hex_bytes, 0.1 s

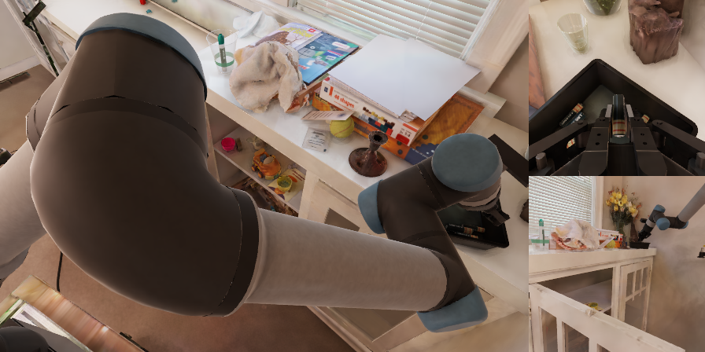R 430 535 337, 58 77 27, 41 1 -91, 13. Camera 993, 0 80 60, 100 0 0

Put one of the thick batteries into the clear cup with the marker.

8207F57D4800800800FFF
